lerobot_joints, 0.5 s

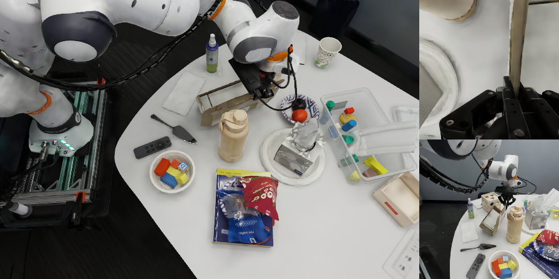R joints -17 36 25 -95 -17 124 -8, 662 57 154, -7 1 -100, -37 93 3, 7. Camera 468 -508 918, 3 46 -88, 100 -6 0
{"j1.pos": -16.9, "j2.pos": 35.6, "j3.pos": 25.5, "j4.pos": -94.9, "j5.pos": -16.6, "j6.pos": 124.1, "j7.pos": -8.1, "grip.pos": 8}

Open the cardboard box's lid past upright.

{"j1.pos": -23.8, "j2.pos": 43.7, "j3.pos": 29.7, "j4.pos": -85.2, "j5.pos": -6.4, "j6.pos": 116.7, "j7.pos": -19.9, "grip.pos": 0}
